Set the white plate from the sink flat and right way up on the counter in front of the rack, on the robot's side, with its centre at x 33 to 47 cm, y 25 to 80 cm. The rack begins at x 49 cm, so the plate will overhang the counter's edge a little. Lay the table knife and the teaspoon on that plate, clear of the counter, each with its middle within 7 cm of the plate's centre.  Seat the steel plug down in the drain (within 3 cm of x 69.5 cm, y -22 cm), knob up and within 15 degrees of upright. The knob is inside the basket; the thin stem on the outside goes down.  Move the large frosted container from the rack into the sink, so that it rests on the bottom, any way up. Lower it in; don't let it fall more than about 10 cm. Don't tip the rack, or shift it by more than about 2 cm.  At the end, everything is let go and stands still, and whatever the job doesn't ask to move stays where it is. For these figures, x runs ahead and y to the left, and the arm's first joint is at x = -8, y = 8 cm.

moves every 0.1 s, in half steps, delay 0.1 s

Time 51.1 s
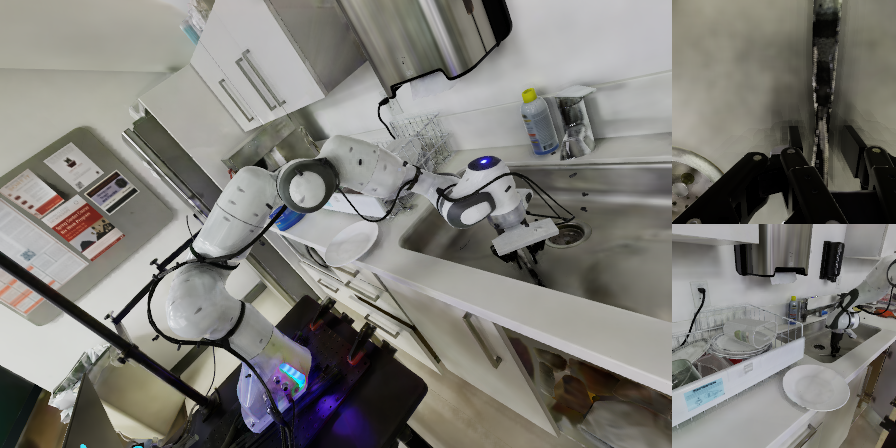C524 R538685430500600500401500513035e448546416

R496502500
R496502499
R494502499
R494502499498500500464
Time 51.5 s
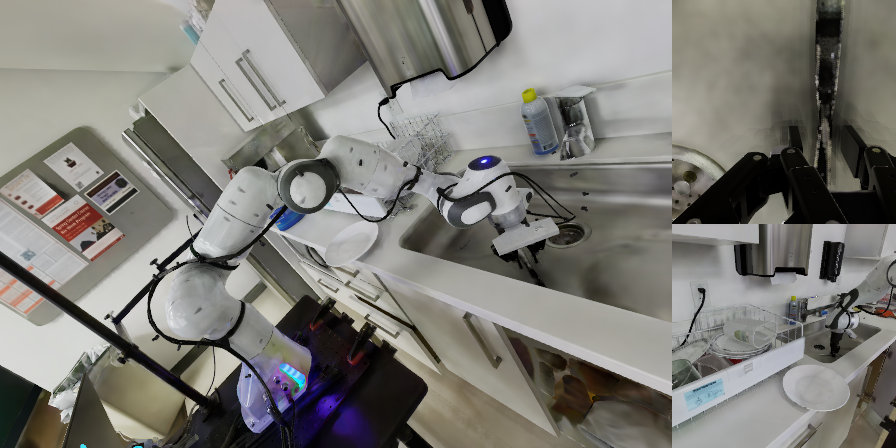C524 R539685430500600500401500513035e448546416

R494502499498500500464
R494502499498500500467
R492498497498500500477
R491492493498500500487
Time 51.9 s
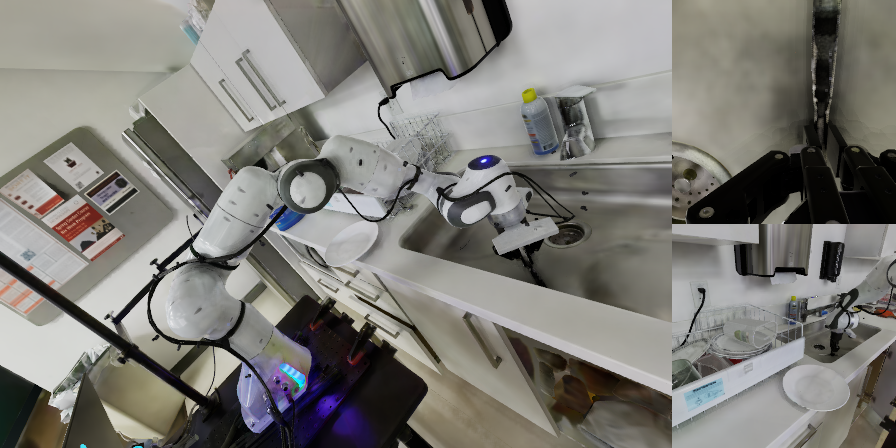C524 R539685431500600501401500513012e448546416

R491492493498500500488
R491492493498500500488
R489492493
R489492493
R489492493
R489492495
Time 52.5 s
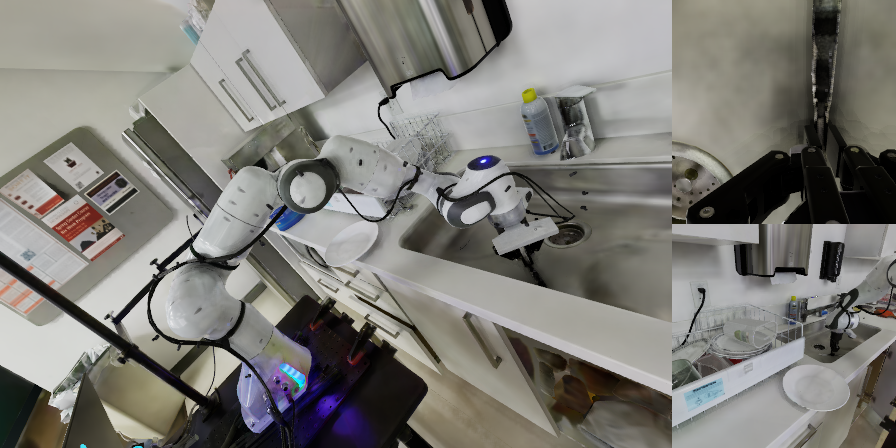C524 R539685431501600501401500514012e448546416

R489492495
R492492497
R496492499
R500492500
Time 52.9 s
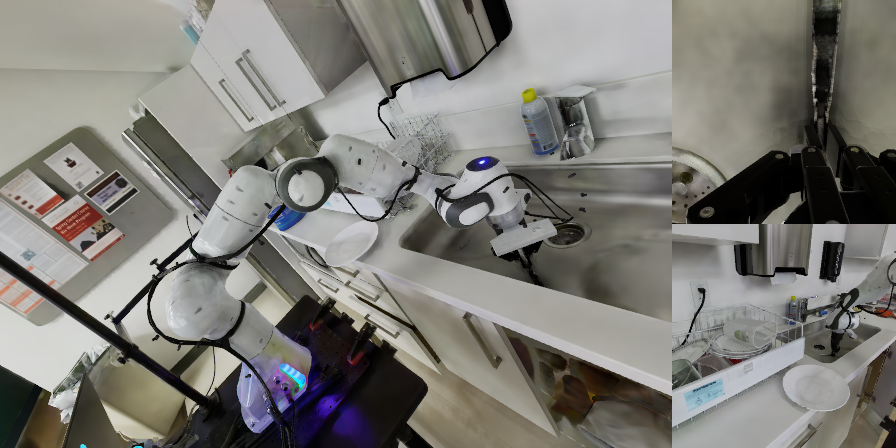C524 R537685430500600500401500514012e447545416

R504494500
R506494501
R506496499
R504498500
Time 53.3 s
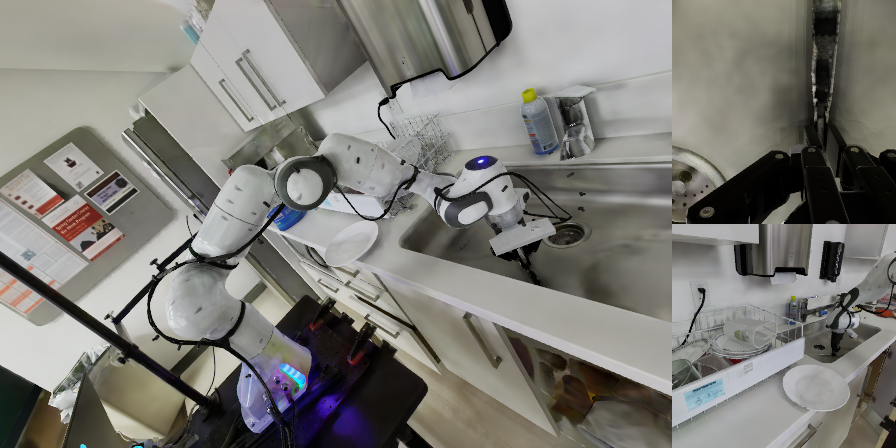C524 R537684430500600500401500513012e447544417

hold
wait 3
R491458509
R480414515500498502490
R452382534500492502490
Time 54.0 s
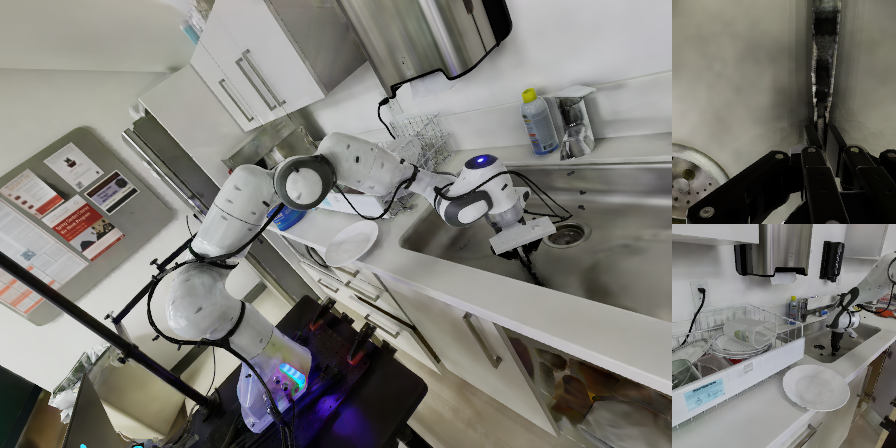C524 R538682430500600500401500513012e446542417

R425366548500486502490
R400366557500482504490
R386372558499478504490
R382376555499478504490
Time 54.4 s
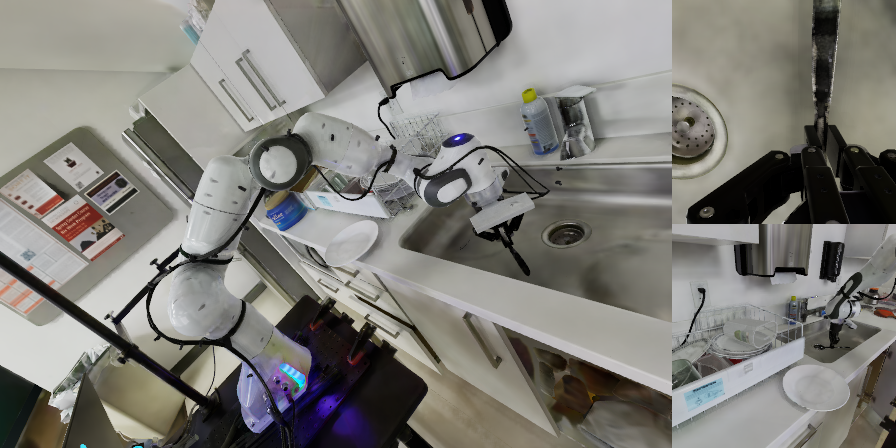C524 R532665439501600500400501508012e441527420

R383380551499478504490
R385382548500478502490
R387382548500478502490
R390400540500480502490
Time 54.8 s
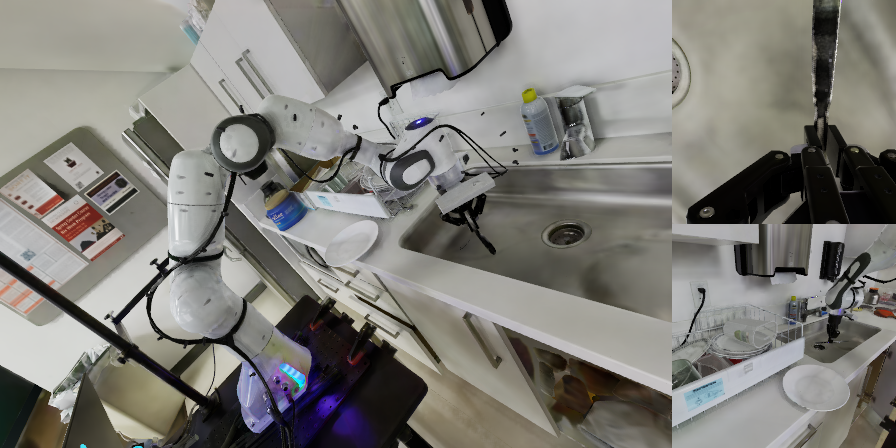C524 R516646450501600500400501496012e428508422

R396416535500482502490
R401432528499484504490
R427454515498488502490
R427466515498488502490
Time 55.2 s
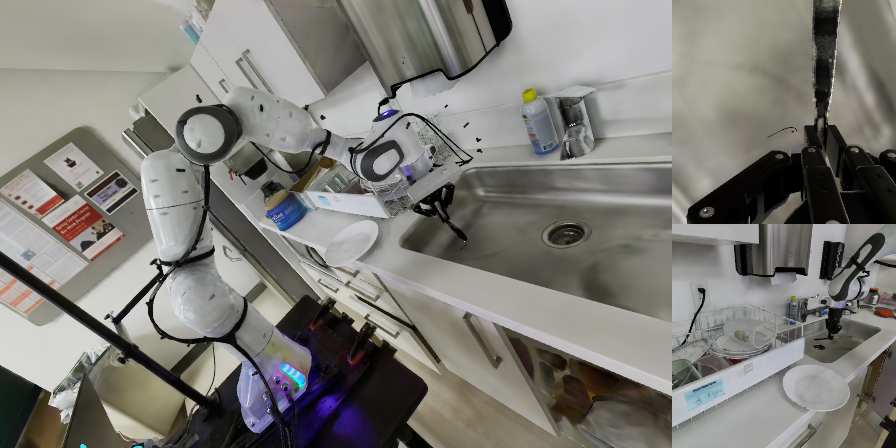C524 R504637456501600500401501488012e419498421

R423474516500488502490
R414476523500486502490
R432480520500490500490
R429480525502490498490
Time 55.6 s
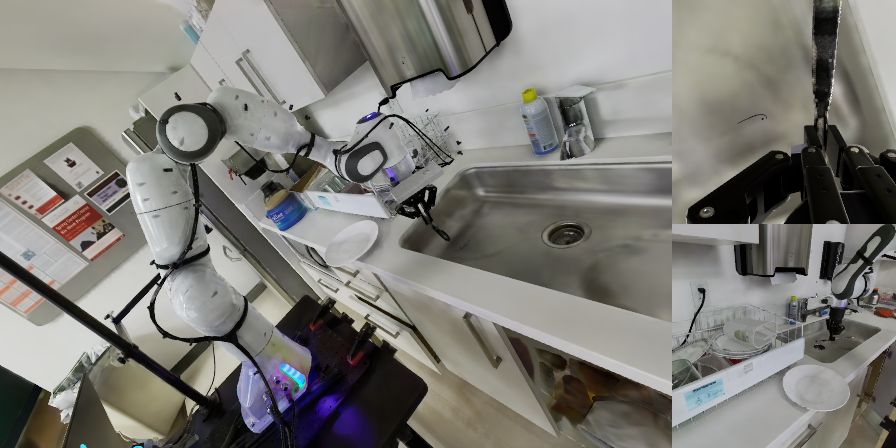C524 R493634459499600499402499482012e412493420

R427484527502488498490
R417486528504486498490
R434488524503490496490
R432486524503490496490
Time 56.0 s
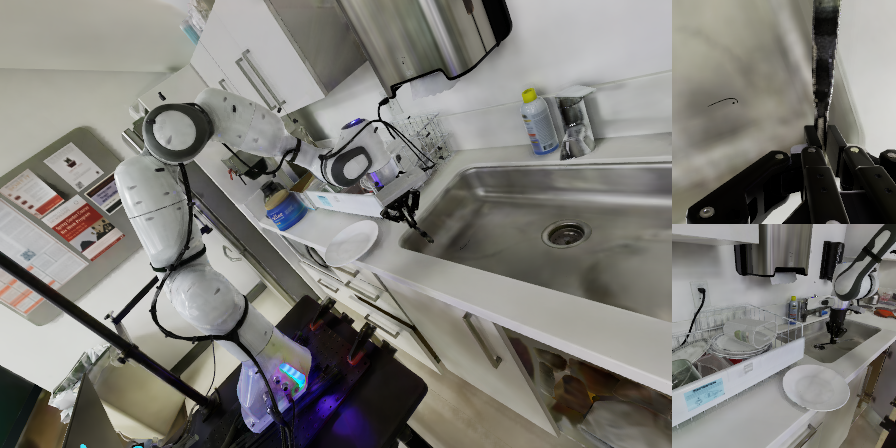C524 R482633462498600499403498476012e407490419

R429486527503488496490
R419486530503486496490
R437486526503490496490
R435486528503490496490
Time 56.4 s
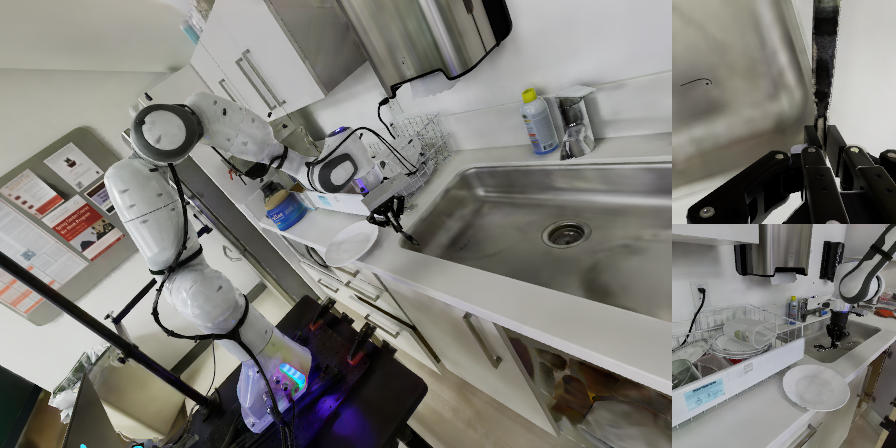C524 R469632466498600499405498470012e401486418

R431486533504488498490
R424486538504488498490
R442488533503490496490
R443488541503492496490
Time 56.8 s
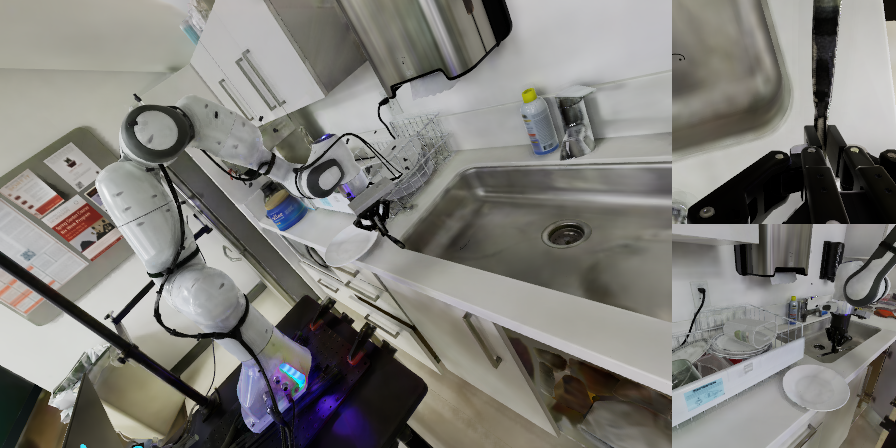C524 R458632470498600498406498465012e397484417

R444490549503492496490
R437490560503494496490
R454492550504496498490
R457494560
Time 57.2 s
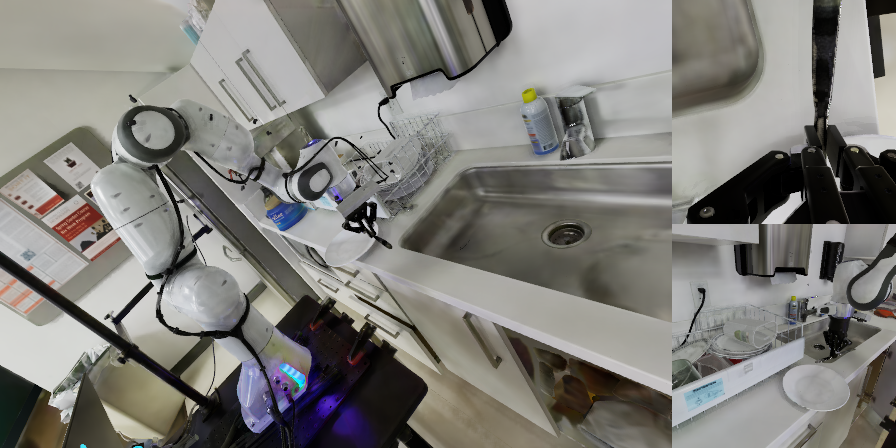C524 R448632477498600498407498462012e394484418

R462496567
R457496580
R470496570
R471500578
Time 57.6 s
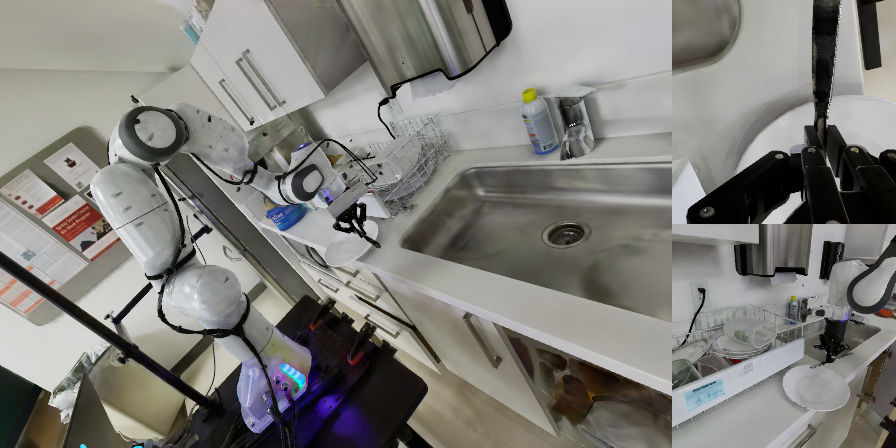C524 R441631485499600499408498462012e392484419

R474506582
R469510592
R478512579
R476516582
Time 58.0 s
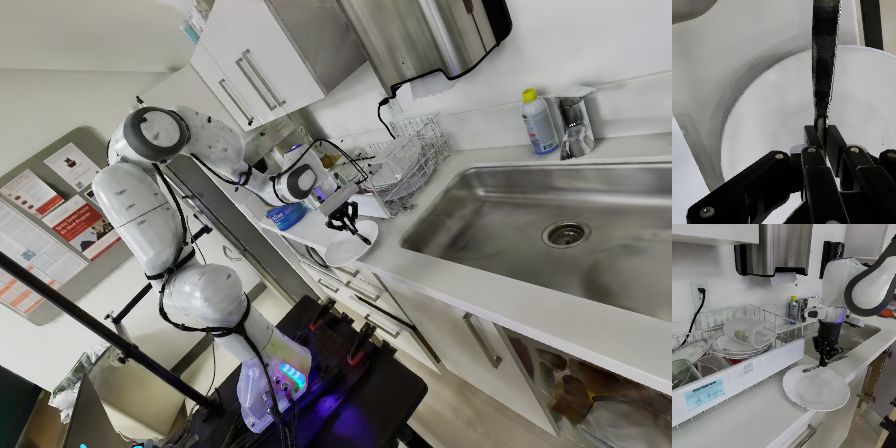C524 R435631493499600500408499462012e390484422

R478518579
R478520579
R477518575
R487528558
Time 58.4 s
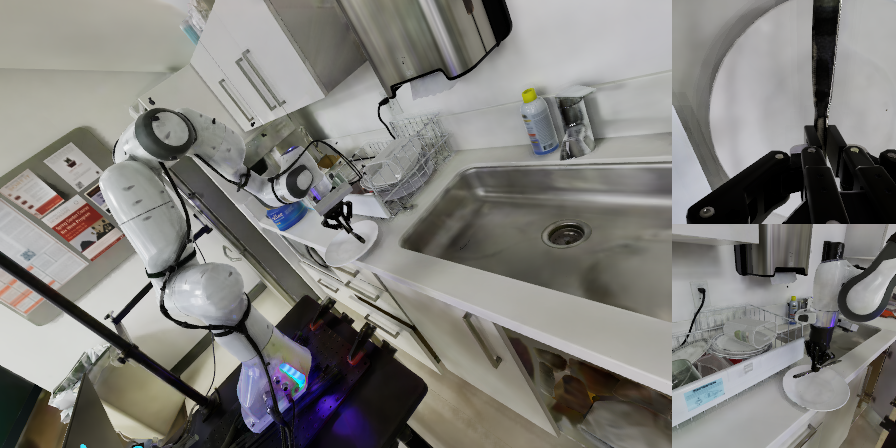C524 R430632501500600500408500462012e390487426

R495532543
R504534532
R507528527
R509524525
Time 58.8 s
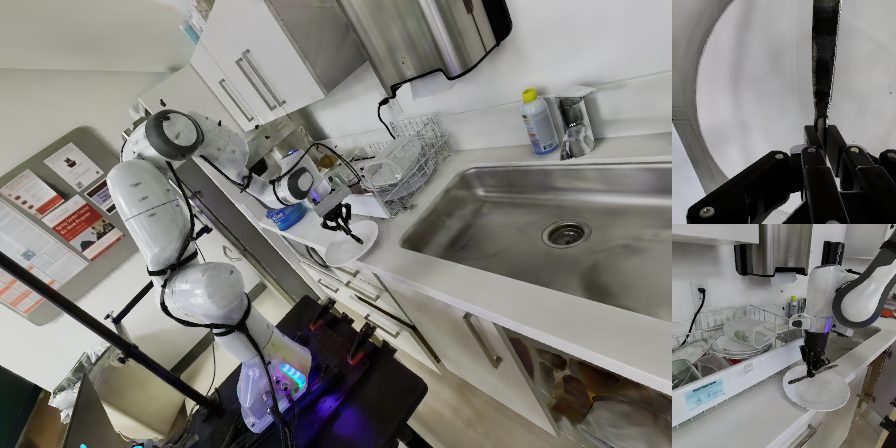C524 R428636505499600499407499462012e391489430

R509522525
R509524525
R509526527
R509528527
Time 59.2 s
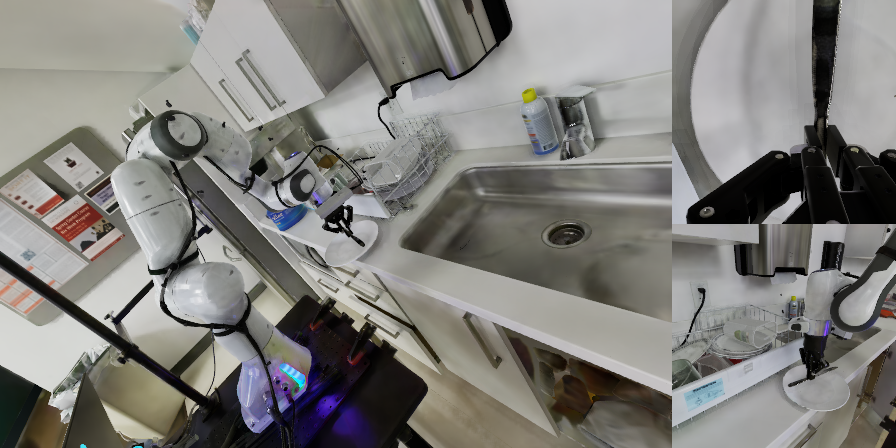C524 R428638505499600498407498462012e392490432

R509522527
R507516525
R507510525
R507508525e517512508
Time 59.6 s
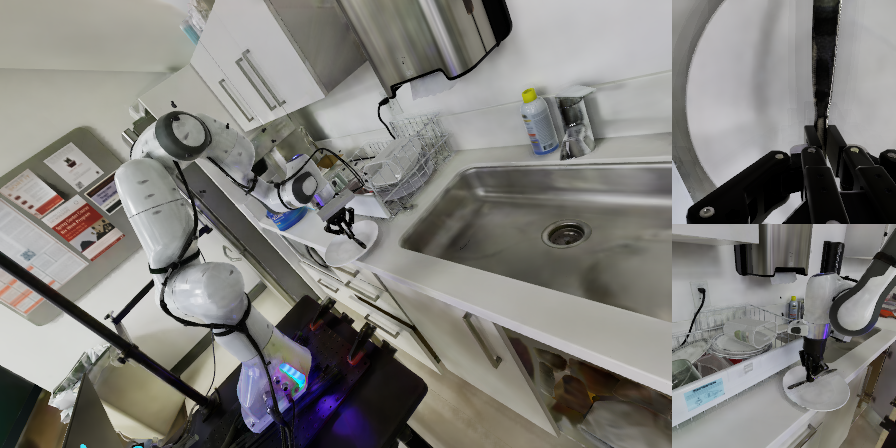C524 R428641505499600498407498462012e393492434

R507506525e517512508
R509506525
R511506521
R510506513
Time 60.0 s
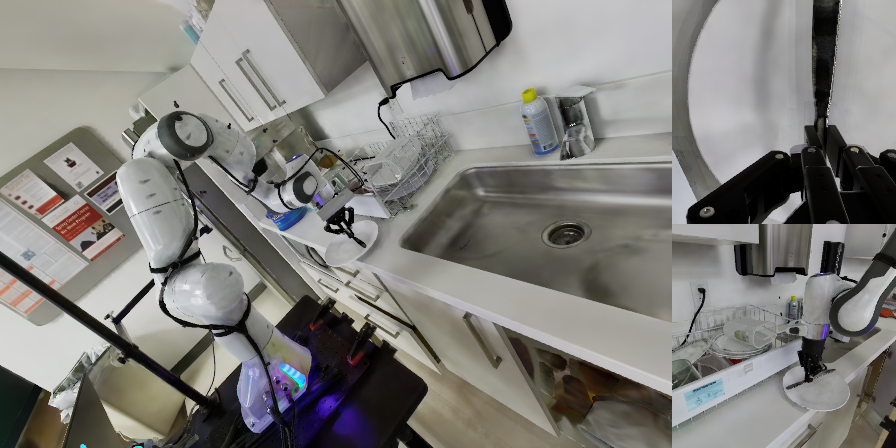C524 R428641507500600499408499462012e394492434

R505506507
R500502502
hold
hold
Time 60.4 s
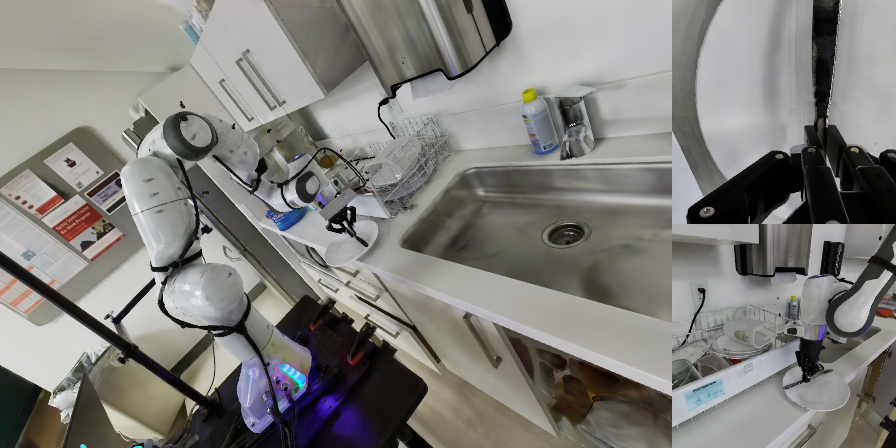C524 R429642508499600500408499462012e395493435

R498496498
R500496498
R500496498
R500496498
R500496498
R500496498
R500496498
R500496498
R500496498
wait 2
R500500496
R500500496
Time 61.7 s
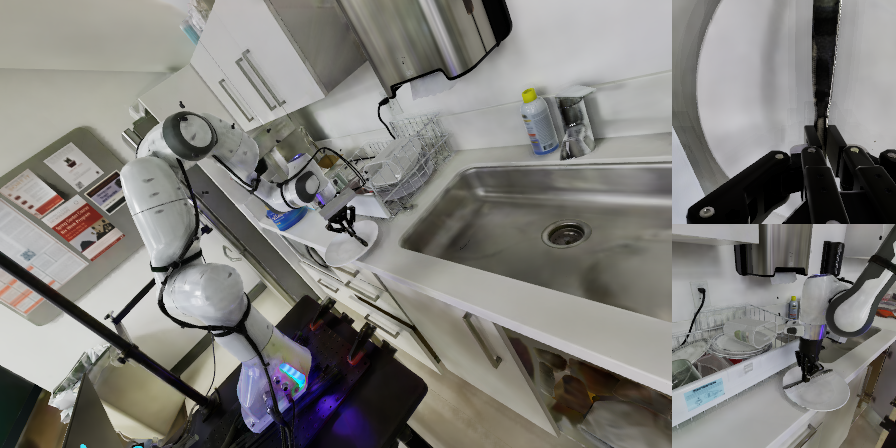C524 R429642509499600500408500462012e395493435

R500500496
R500500496500500500516
R500500496500500500516
R500500496500500500516
R500500496500500500508
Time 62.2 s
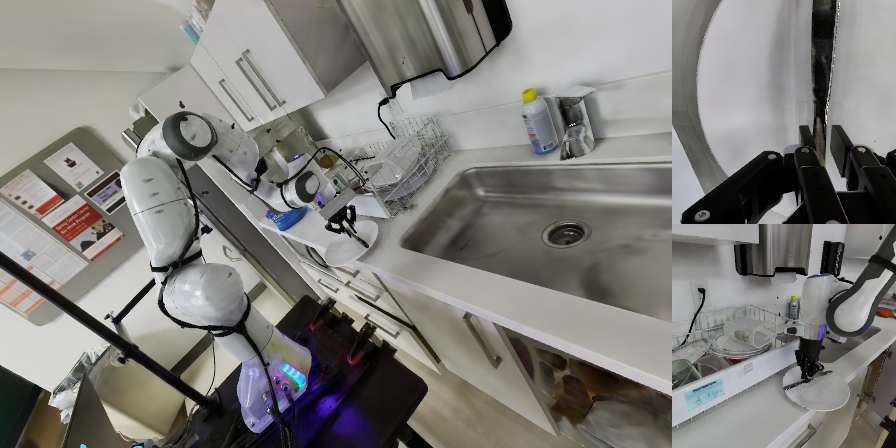C524 R429641509499600500408500462028e395493435

R500500496
hold
hold
hold
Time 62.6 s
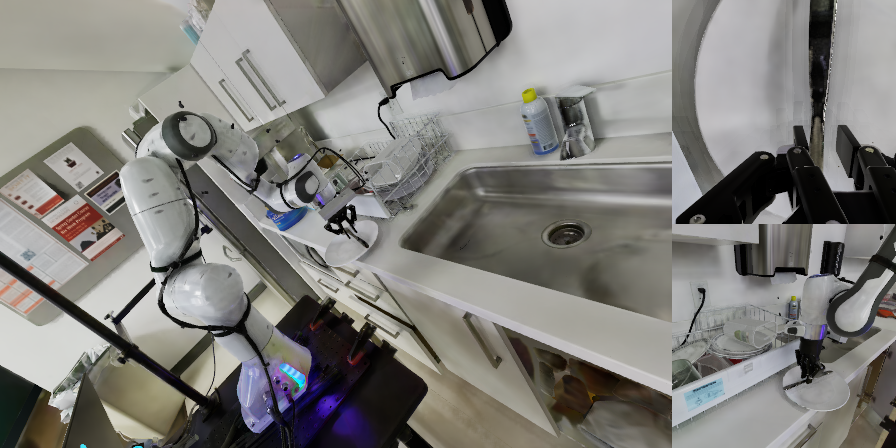C524 R429641508499600500408499462028e395493434

hold
R505456491500498500528
R510412481500498500528
R529410460502498502525
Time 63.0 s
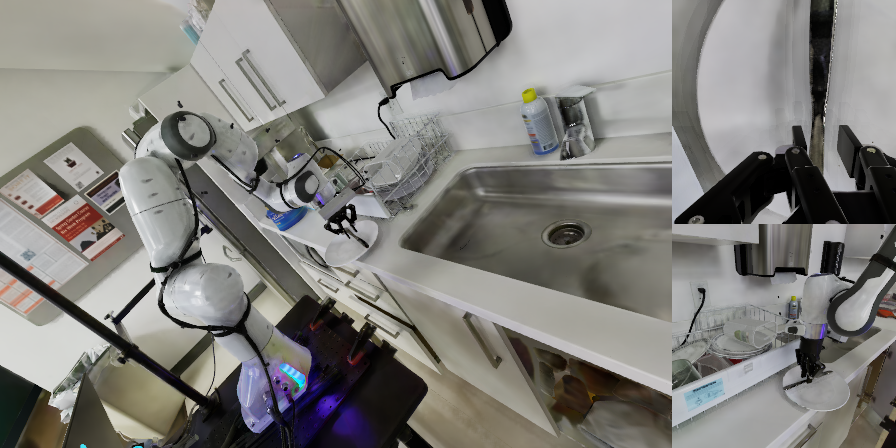C524 R430639508500600501407500462040e394491432

R543424438504498503516
R553450423509498507506
R534476435505498507500
R535490441507496507500
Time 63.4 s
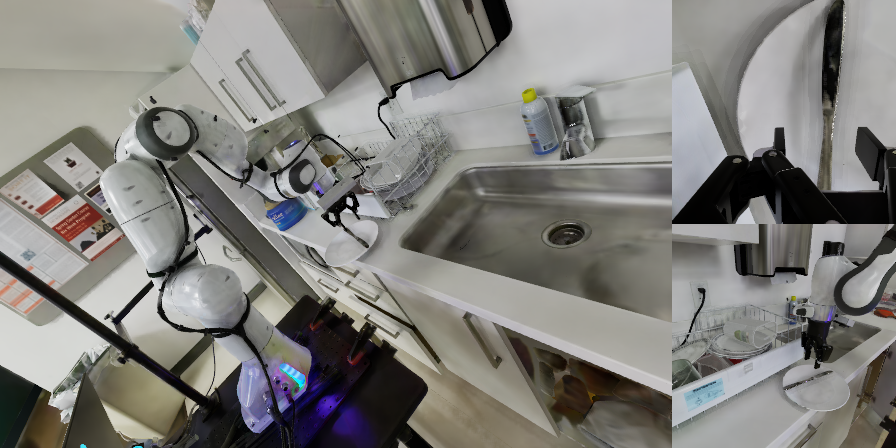C524 R439629499500600504407501463056e393486423

R536494447509496507500
R544496446513496508500
R535496459511496507500
R541494459513496504500
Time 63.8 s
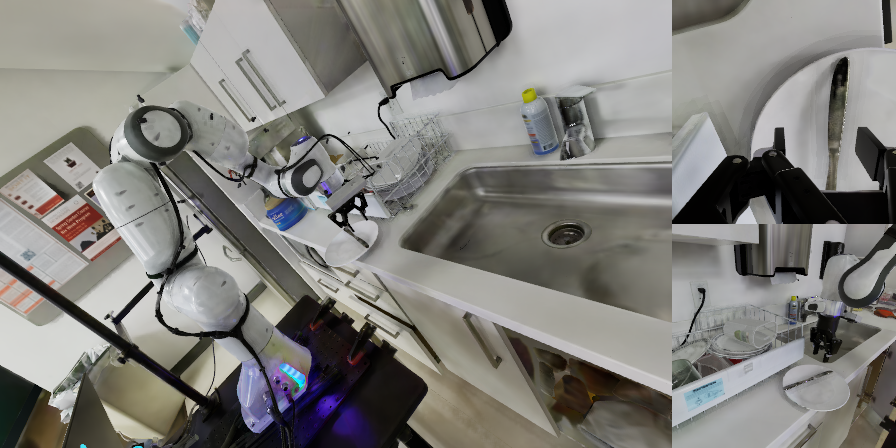C524 R444628491497600506407499463056e394484419

R545494460513496504500
R555492455515496504500
R542494467513496504500
R554498479515496504500
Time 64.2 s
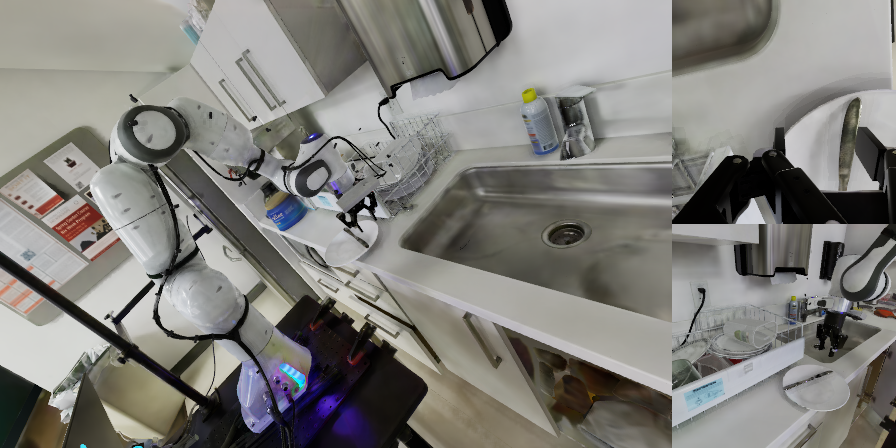C524 R452628483495599511407499463056e395483415

R564502492517496506500
R577504501521496507500
R588512527521496509500
R589522553522496511500
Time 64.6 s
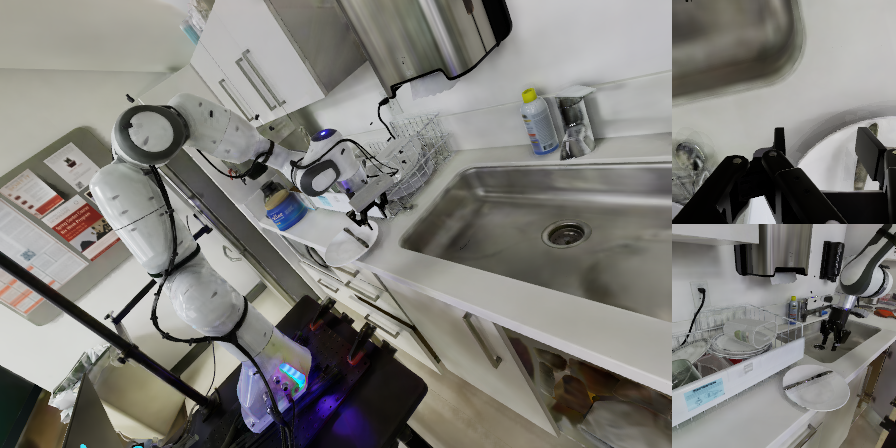C524 R464626477494598519407502463056e400484414

R584532576522496513500
R559532573518496512500
R554534582516496512500
R553534588518496512500
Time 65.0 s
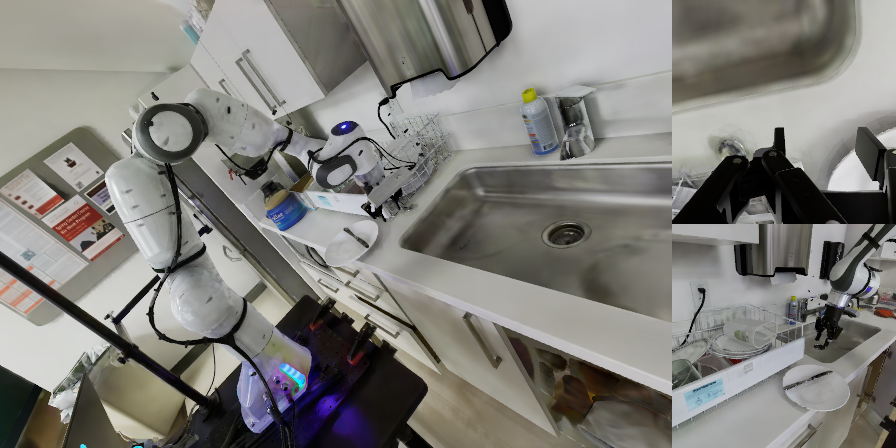C524 R474629483492596526407502464056e407489416

R556530596518496512500
R549528585515496510500
R544528577515496510500
R539526570515496510500
